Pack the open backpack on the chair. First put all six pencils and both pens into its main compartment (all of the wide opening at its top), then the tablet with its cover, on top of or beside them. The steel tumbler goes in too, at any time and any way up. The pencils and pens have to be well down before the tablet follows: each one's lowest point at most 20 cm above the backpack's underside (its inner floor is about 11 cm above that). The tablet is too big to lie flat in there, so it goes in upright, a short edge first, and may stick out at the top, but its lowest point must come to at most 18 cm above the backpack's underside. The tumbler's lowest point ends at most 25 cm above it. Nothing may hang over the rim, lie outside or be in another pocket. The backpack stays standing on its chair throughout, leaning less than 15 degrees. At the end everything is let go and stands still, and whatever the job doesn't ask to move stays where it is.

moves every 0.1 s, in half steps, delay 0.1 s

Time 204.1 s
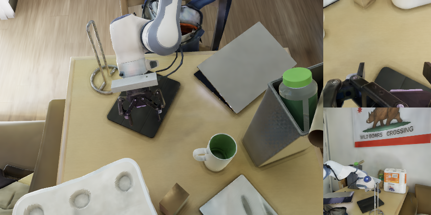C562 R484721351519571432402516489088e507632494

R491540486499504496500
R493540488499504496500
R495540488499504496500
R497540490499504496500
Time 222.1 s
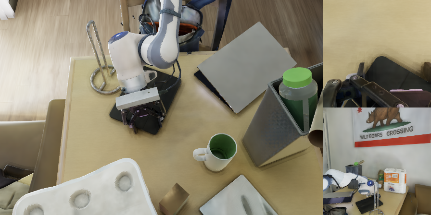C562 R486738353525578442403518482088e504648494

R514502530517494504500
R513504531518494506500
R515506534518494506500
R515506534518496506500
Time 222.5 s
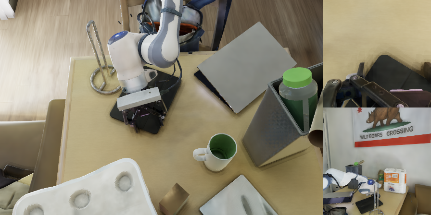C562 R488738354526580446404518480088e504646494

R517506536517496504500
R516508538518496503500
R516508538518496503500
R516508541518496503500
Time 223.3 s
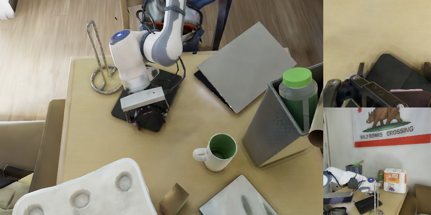C562 R490737357526584452404517477088e506644493

R518512547521496503500
R518512550521496503500
R518512550521496503500
R518512553522496505500
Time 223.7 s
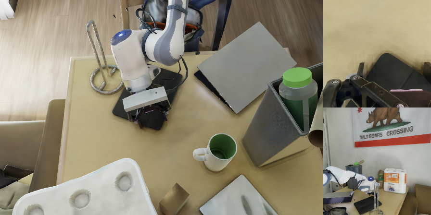C562 R491737359526586457404517476088e507642493

R519512554524494504500
R519512554524494504500
R519512557524494504500
R517512558524496504500
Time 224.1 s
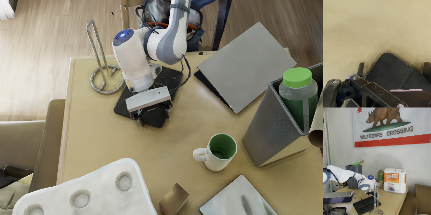C562 R493737362526589462405517474088e508641493

R519514560525496505500
R518514563525496505500
R520514564526494507500
R518514566528494505500
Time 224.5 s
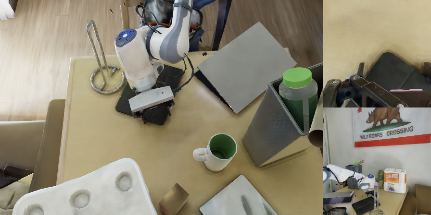C562 R494737365525591468405516473088e509639493

R519512567528496505500
R516512567527496504500
R516512567527496504500
R515512568527496504500
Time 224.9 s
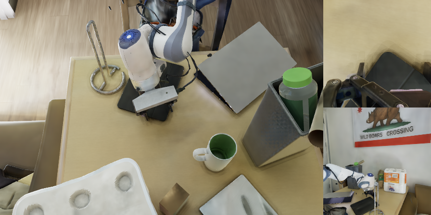C562 R496738369524594476406516471088e510638493

R515512568526496507500
R513512569526496507500
R513510569526496507500
R512510571528496505500
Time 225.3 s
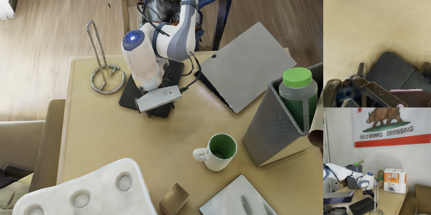C562 R497738372522596482406516470088e511637493

R509508570528496505500
R508508569526496507500
R506506557522498505500
R505504556519500505500
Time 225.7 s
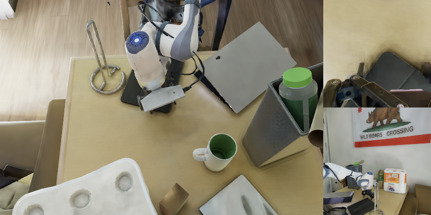C562 R499739377521597490407517469088e513637493

R505504556519500505500
R505504556518500503500
R506504557518498503500
R506502557518498503500
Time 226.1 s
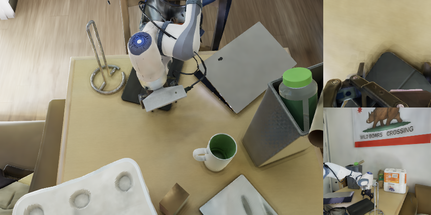C562 R500739379519598494407517468088e513636493

R506502560519498505500
R505502553517500504500
R504500549514500504500
R503500544513500503500
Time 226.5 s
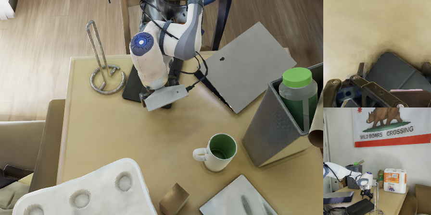C562 R500739382518598497407516468088e514635493

R500500541513502503500
R501500538511502501500
R501500538511502501500
R500500534510500502500
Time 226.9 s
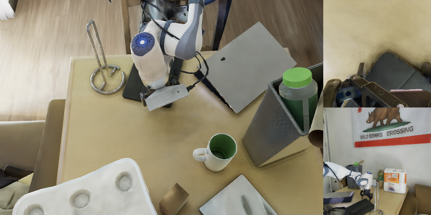C562 R500739383518598499407517468088e515635493

R497500531508500501500
R498500525507500502500
R495500519
R494500518
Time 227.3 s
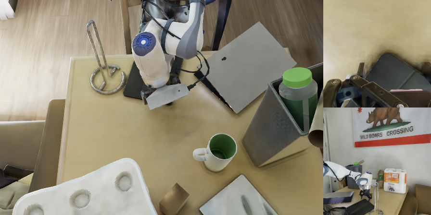C562 R501739385518598501407517468088e516633494

R493500514
R493500511
R495500507
R495500504
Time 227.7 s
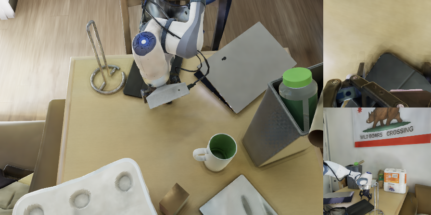C562 R501739387518598503407517469088e516632494

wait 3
R497494497
R497490490
R496476485
R496464480
R498442478
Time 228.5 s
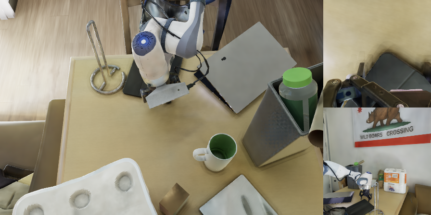C562 R500739387517599503407517469088e516632494

R498426476496500498500
R501420494485492497494
R503424513473486496494
R506438545464476494488
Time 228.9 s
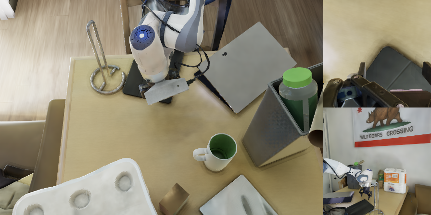C562 R500731387517598505406518470086e516629494

R515446568458470493492
R520460564464474491494
R518468584464474491493
R513468585458472490493
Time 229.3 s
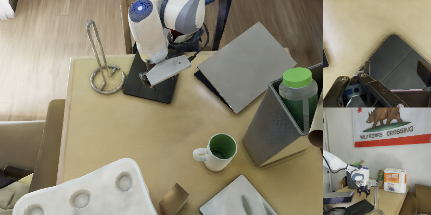C562 R500723395519598492411514456072e521608502

R507466559461478493495
R504454559456476494494
R499444555451474494493
R489442556445470493491
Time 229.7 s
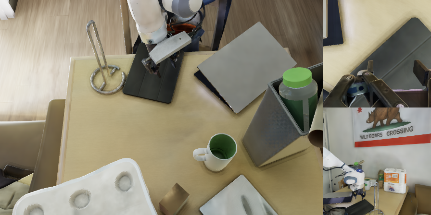C562 R503722408525595482418511443062e520594510

R476440559445468493495
R462442555444468495493
R453444547443470498500
R445450537443470498500
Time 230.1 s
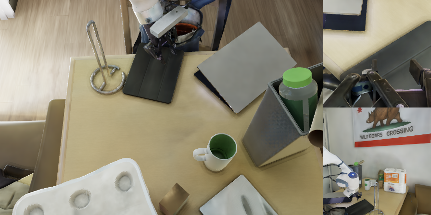C562 R504718420537587467430503429052e514583520

R440456531445472499500
R437462521445470496500
R431466513445472496500
R424470508443472498500
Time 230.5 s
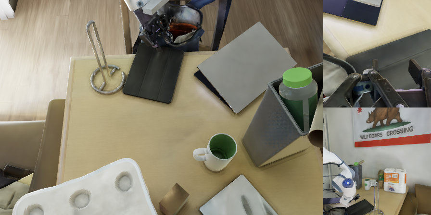C562 R500714430548576456443489419051e506578526

R421474505443474498500
R419476505445474499500
R414480503446476498500
R410488502448476499500
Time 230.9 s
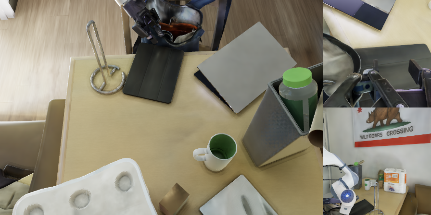C562 R495711437561561449456472415051e498577528

R408496501448474499500
R406504505449472501500
R403510505450472502500
R399514503450472502500
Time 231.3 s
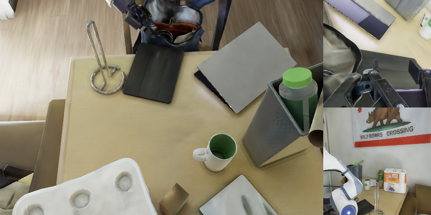C562 R489707443572544446465455418051e490580528

R399516503450470502500
R400518505450470502500
R399522506450470502500
R403532505451472504500
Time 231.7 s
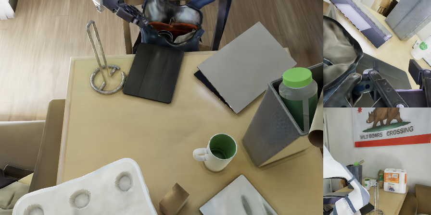C562 R482705449582528449475438425051e480587525

R407540504451472504500
R419562497453476505500
R430580491453478505500
R442600483454482507500
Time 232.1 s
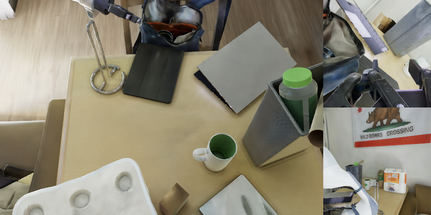C562 R475706454589515457482425437051e471598522

R449612480455484506500
R454614476464490507500
R453608474471494509500
R453582474478498508500
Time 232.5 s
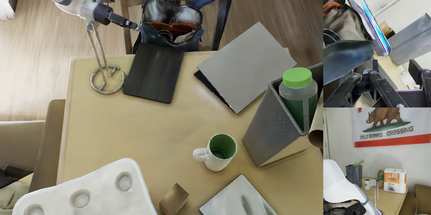C562 R474718455592508462486416448051e464611518

R453570474482500510500
R454562476486500509500
R454560476488502510500
R457552476489502509500
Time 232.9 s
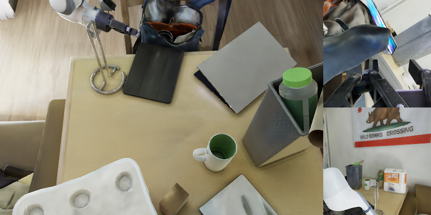C562 R474725455593507463486414450051e461619516

R458550478489502509500
R459548479489504509500
R459548479489504509500
R459550479489504509500
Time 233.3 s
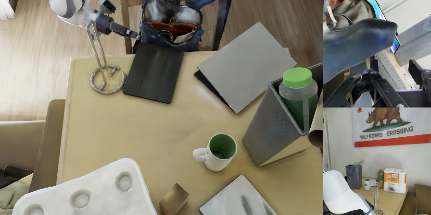C562 R473728455593507464487414450051e460623516

R459550479488504510500
R458552478488504510500
R461546478488504510500
R460540476489504509500
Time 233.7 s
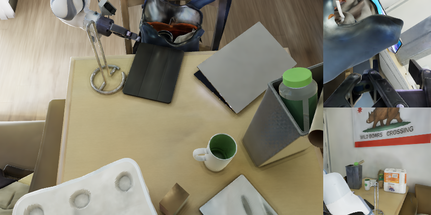C562 R473731455593506464487414451051e460625516

R461536478489504509500
R459532479489504509500
R459530479489504509500
R459530479489504509500
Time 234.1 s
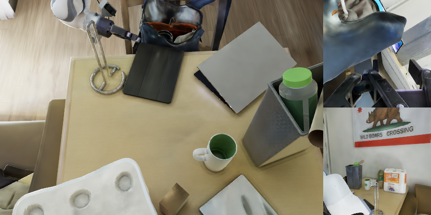C562 R473732454593506464487414451051e460626515

R462528479490504510500
R469522481492504509500
R480510483495502507500
R490502485497500505500
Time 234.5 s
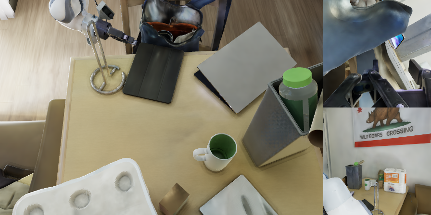C562 R469736453592507461487412454051e457630517

R498496488
R503496495
R504498502
R504498505
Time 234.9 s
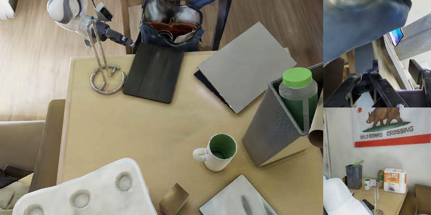C562 R468736451592508461489411456051e457631517

R504498505
R504498505
R504498505
R504498505
R503498503
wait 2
R500496500
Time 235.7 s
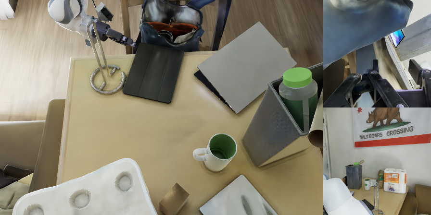C562 R468736452592508462489411455051e457631517

R500496500
hold
hold
hold
